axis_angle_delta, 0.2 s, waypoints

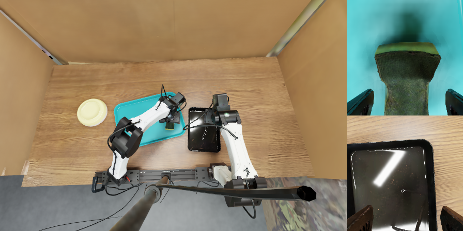R 281 -254 164, 35 -7 -93, -17 -99 1, 63. L 306 -25 42, 1 -1 -100, -7 -100 1, 64. Camera 23 -49 940, 33 0 -94, -3 -100 -2

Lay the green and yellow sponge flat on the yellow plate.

right position: 0.0 0.0 0.0; rotation: -0.11 -0.96 -0.27 0.6
left position: -0.5 0.5 -1.9; rotation: 0.79 0.61 0.05 1.2; gripper: 6.4
